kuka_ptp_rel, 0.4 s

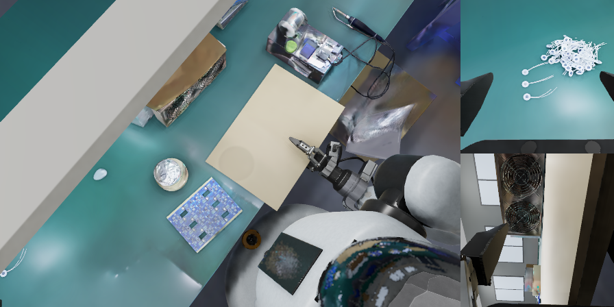R joints 57 -74 -151 103 105 5 -51, 224 -280 1, 100 1 0, 0 -1 -100, 84. L joints 94 -9 -66 -99 -67 35 23, 541 461 226, 76 -29 -58, -36 -93 -2, 98. Camera 192 42 1032, 14 -18 -97, -80 -61 0

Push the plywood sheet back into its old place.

R: PTP_REL {A1 2.62, A2 0.15, A3 0.01, A4 0.43, A5 0.06, A6 0.05, A7 2.98}
R: GRIP(84.3)
